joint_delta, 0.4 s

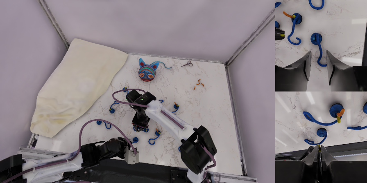R joints 43 113 91 -71 -5 64, 219 -31 87, -9 4 -100, -34 -94 -1, 5. L joints -66 74 26 10 2 33, 144 12 55, 28 -73 -63, -92 -1 -39, 30. Camera 54 -30 864, 44 2 -90, 6 -100 1

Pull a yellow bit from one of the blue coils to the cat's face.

R437501533572567479495 L477436574358492488499
